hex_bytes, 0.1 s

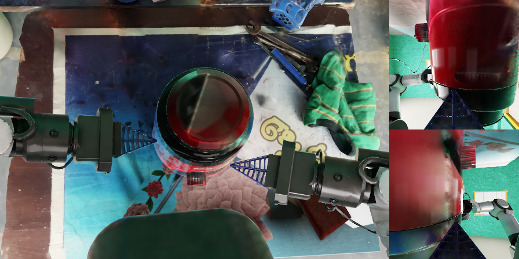R 144 797 97, -93 32 18, -19 0 -98, 0. L -22 800 145, 94 33 3, -4 0 100, 0. Camera 977, 8 98 21, 100 -8 0

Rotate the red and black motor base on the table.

7F87E980B800800800FFF7EE80A811800800800FFF
